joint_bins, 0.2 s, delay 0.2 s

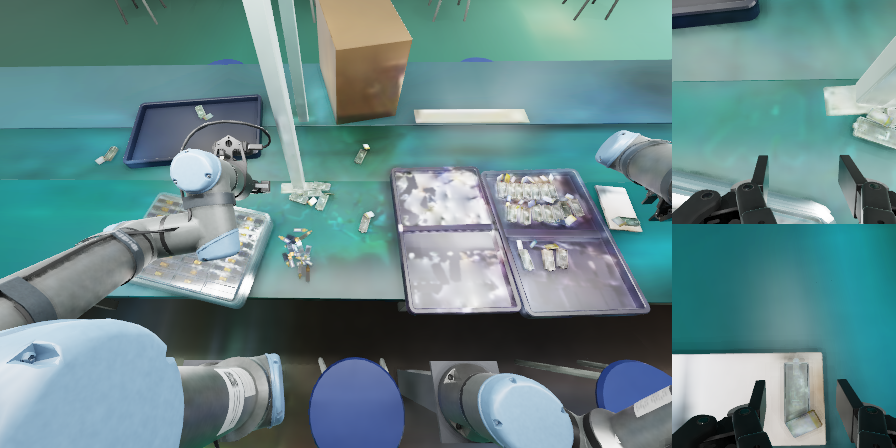R joints -124 -125 -89 -45 70 61, 465 -888 83, -5 -39 -92, -99 13 0, 50. L joints -80 -91 -136 -15 85 9, 509 238 130, 48 -1 -88, -2 -100 1, 50. Camera 77 -2 766, 45 1 -89, 0 -100 -1

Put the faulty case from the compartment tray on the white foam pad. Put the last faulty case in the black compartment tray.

128 128 128 128 128 128 145 132 104 163 117 132 121 146
